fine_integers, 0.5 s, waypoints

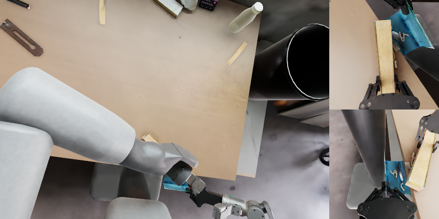R 43 -213 4, 2 87 -50, 100 -2 0, 2. L 170 -110 23, -12 -22 -97, -86 52 -1, 32. Camera 308 80 699, 7 -19 -98, 19 -96 20
4261,-21291,439,-15979,-15745,-9252,161,17028,-10959,2335,14326,-25435,1948,3229

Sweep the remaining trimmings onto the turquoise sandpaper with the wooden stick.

4646,-16059,434,-15990,-15727,-9255,0,16795,-5840,2272,14406,-25313,1866,0
